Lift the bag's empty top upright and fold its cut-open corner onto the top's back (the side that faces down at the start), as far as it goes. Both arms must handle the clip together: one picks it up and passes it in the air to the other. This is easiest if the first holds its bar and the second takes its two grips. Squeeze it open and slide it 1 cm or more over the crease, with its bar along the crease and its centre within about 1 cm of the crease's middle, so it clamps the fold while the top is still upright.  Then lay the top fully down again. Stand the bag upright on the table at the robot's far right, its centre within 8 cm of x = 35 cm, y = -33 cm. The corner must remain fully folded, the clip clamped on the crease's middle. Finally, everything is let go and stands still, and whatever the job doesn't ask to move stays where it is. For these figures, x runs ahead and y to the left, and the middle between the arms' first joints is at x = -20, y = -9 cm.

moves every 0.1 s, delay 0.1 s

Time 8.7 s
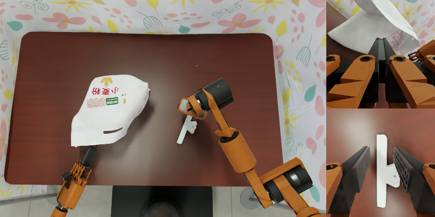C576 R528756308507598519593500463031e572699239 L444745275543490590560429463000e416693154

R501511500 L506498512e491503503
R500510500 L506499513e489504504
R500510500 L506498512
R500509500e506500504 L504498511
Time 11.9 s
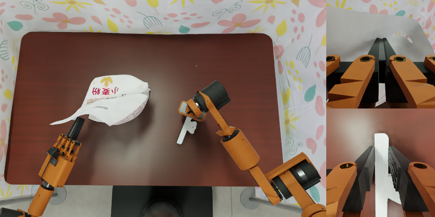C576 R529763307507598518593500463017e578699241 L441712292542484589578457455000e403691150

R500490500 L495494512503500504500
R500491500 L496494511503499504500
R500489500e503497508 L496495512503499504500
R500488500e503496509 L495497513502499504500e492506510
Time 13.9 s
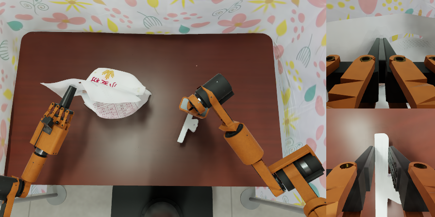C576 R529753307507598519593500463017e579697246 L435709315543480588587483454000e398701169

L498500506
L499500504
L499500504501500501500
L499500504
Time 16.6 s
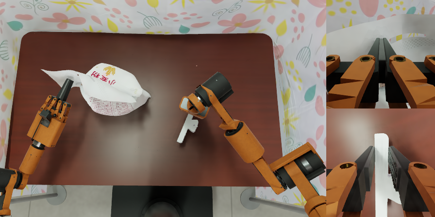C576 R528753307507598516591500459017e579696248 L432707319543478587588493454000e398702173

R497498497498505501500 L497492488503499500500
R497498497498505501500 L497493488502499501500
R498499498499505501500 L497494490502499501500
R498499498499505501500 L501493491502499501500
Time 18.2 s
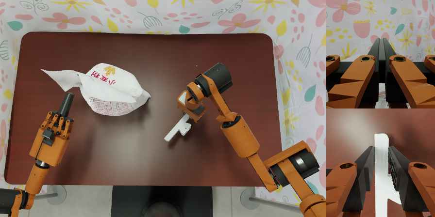C576 R525751303503600505574501433017e575694249 L439694304539467586591502459000e408697160

R498499498499504501500 L507495495
R498499498499503500500e502498504 L508500498e498500499
R498499497498505501500e502498505 L512502500e497501501
R497498497498505501500 L514503500
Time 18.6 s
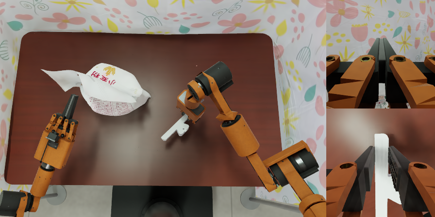C576 R524750302502600503570501429017e574694249 L443692303539466586591503460000e411697159

R498499497498505501500 L514503500
R497499497498506501500 L513503501
R497499497498506501500 L513503501
R498499497498504501500 L512503500
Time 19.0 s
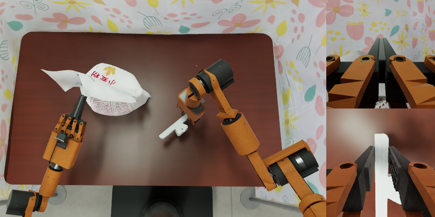C576 R523750301501600501564500423017e574694250 L449694303539466586591502460000e413697159

R498499497498505502500 L505506503499501501500
R496498496498507502500e502499503 L499510507498502503500
R496498496497508502500e501498504 L497511508498502503500
R496498496497507502500 L497511508498502503500
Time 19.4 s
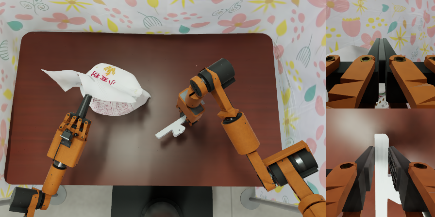C576 R521749299497600497557499418017e573694250 L450697305542469585590504458000e411698161

R497498497498507501500 L498510507498502502500e483504508
R497498496498506501500 L497510506498502502500
R497499496497507501500 L497511507498502503500
R497499496496508502500 L497512508498502503500
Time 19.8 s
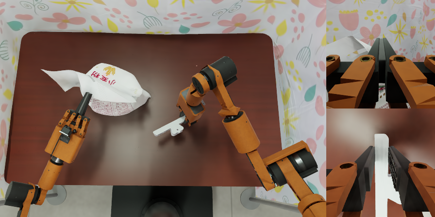C576 R521749299495600495548498412017e573693250 L449702308545473585589507455000e405700164

R496498496497507502500 L497511508498502503500
R496498496497506501500e503499503 L498510507498502503500
R496499495496507501500e502498504 L499508509497502503500
R497498496496508501500 L499508511496503504500
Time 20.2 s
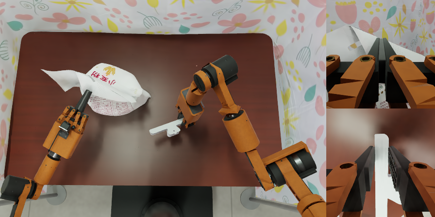C576 R519748297492599490539494408017e572693250 L448707311548479585587508452000e398701168

R496498495495509502500 L500508511496504505500
R496498495496508501500 L500506509497503505500
R496498495496509501500 L502501510499501503500
R495498494494510502500 L504497512
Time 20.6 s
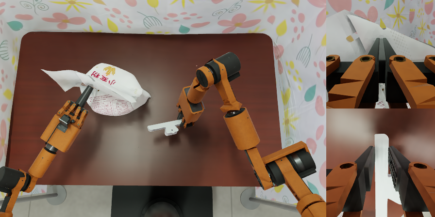C576 R518747295489598486526489404017e571692250 L448709316553485584585512448000e390701173

R495498494494511502500e501499503 L506496513
R496498495496508501500e503499503 L500499502500500500540
R497499496497504501500 L494501491500500500540
R498499498497504501500 L493502488500500499533
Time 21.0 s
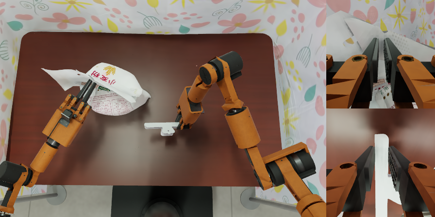C576 R516747293484597481515483403017e571692250 L449709317553485584585512448027e389702175

R498499498498504501500 L494502490500501499513
R498499497498503500500 L495502491e493496493
R498500497498503500500 L495501491
R498500498498503501500e505500503 L495502492
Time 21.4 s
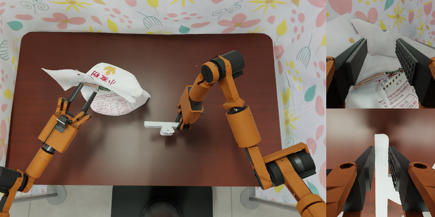C576 R516746293483596479511481402017e571692250 L446709313553485583584511448039e388700172

R498499499498503501500e506499504 L496501493
R499500498 L496501494
R499499499499502500500 L497501494
R499499498 L497501495
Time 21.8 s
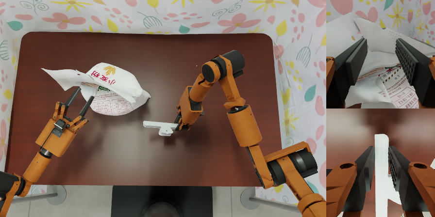C576 R515746292481596478508479403017e572692251 L445710310553485583584511448039e387699169

R499500498499502500500 L497501495
L498500497
R498499498498503501500
R497499497497505501500e504500502
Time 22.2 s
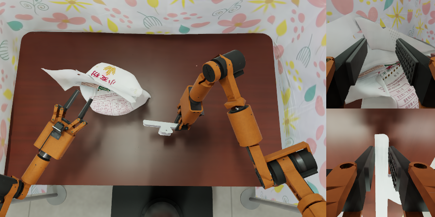C576 R515746292480595478505478403017e572692251 L444710309553485583584511448039e387698168

R497499496497506501500e505500502
R498500496497505501500
R497499497497505501500
R497499497497504500500 Le494499501
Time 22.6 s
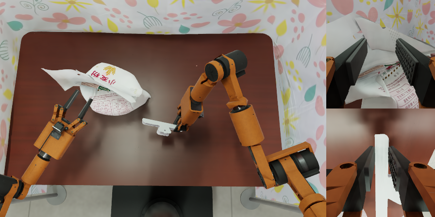C576 R514745291477594475497474403017e573693251 L444710309553485583584511448039e387698168

R498499498498503500500 Le493499501
R498499498498503501500
R498499498498504501500
R498499497498504500500
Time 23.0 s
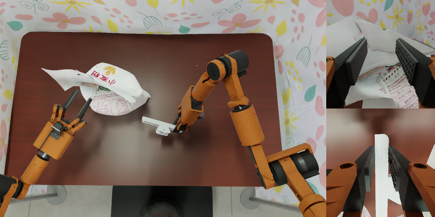C576 R514745290475593474493471405017e573693250 L444709309553485583584512448039e386698168

R498499497498503500500e505500502
R498499498498503501500e506500502
R499500498498504501500
R498500498498504500500
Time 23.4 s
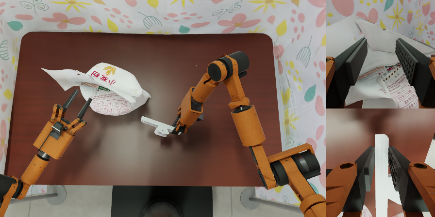C576 R513745289472592473488469406017e574693250 L444709309553484583584512448039e386698168

R498499497498504500500
R498499497498504501500
R498500498
hold
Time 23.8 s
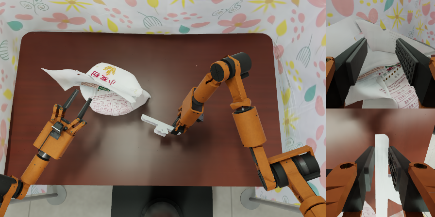C576 R512745288471592472484467407017e574694249 L444709309553484583584512448039e386698168

Re503499504
Re503499504
hold
hold
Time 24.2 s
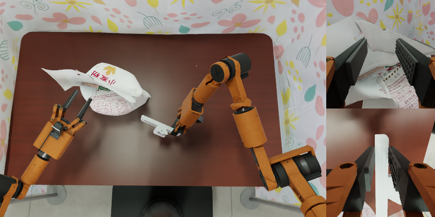C576 R512745288470591472484466407017e575694249 L444709309553484583584512448039e386698168

hold
hold
L503499500501500501500e502500500
L509495499503502502500e503502502
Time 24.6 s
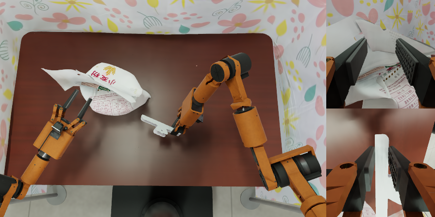C576 R512745288470591472484466407017e575694249 L444709309554484583584512448039e386699169

L517489497506505504500e505504506
L525484495510507506500e507506509
L532481493513509508500e509507512
L539481490515511510500e511508515
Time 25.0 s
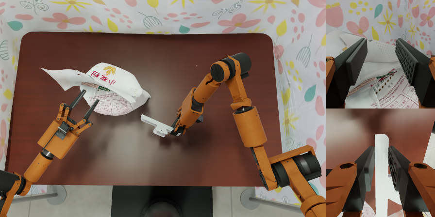C576 R512745288470591472484466407017e575694249 L454704307563479575577526442039e389700172

L543483486516513512500e513509517
L547486482518514514500e515509520
L548491480519515515500e516509522
L546498478518516516500e516509524
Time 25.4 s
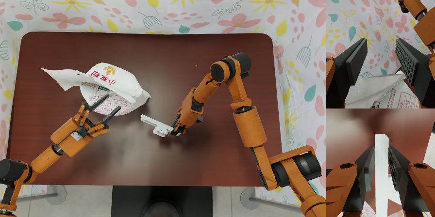C576 R512745288470591472484466407017e575694249 L473699299581476554557555439039e395704180

L545506476518517518500e517508525
L539514477517516519500e517507525
L533521479516516520500e518506526
L527526482514515520500e518505527
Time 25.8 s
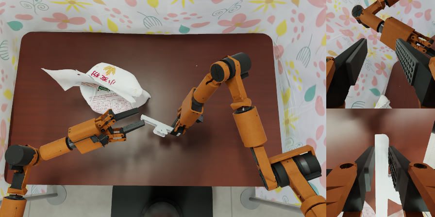C576 R512745288470591472484466407017e575694249 L490704288596491526522582447039e402707190

L520530486513514521500e517504526
L513532490512514521500e517503527
L506532494510512520500e516502526
L500531498509510519500e515501523
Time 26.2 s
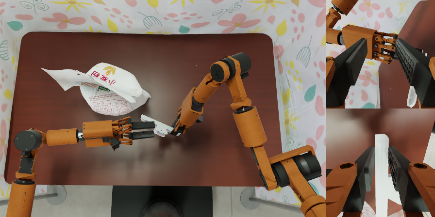C576 R512745288470591472484466407017e575694249 L496718283598518507486591462039e409709201

L495529500507509518500e514500521
L492524502505507517500e513499520
L491520503504505514500e510499516
L491515503503504511500e508499513
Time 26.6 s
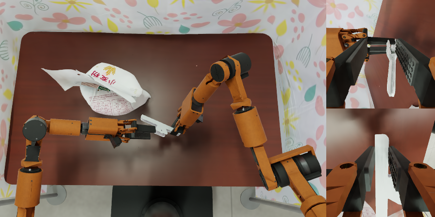C576 R512745288470591472484466407017e575694249 L493729283591541499460587473039e415709208

L493510503502503508500e506499510
L496506502501502504500e504499506
L499502501e501500502
hold
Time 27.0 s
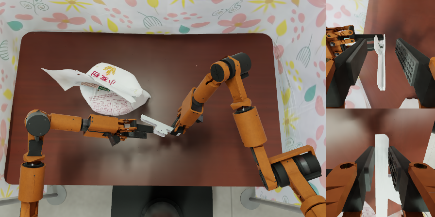C576 R512745288470591472484466407017e575694249 L492732284588548497453585476039e417708211

hold
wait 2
L510505500e501500499
L530514498e501501498
L534516497501501501500e501501498
